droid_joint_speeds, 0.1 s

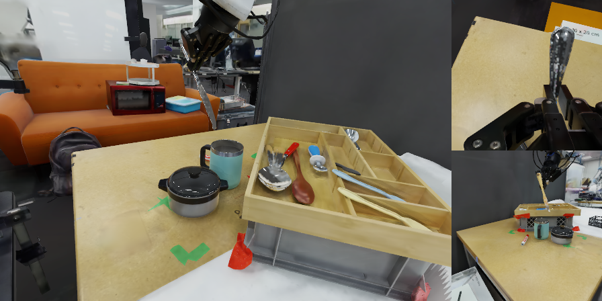R joints -14 14 13 -112 40 115 59, 583 119 308, -4 64 -77, 99 10 3, 13. Camera 273 -358 354, 61 67 -43, 76 -64 7

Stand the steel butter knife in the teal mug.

[-0.09, 0.23, 0.01, 0.23, 0.10, -0.14, -0.08, 1.00]
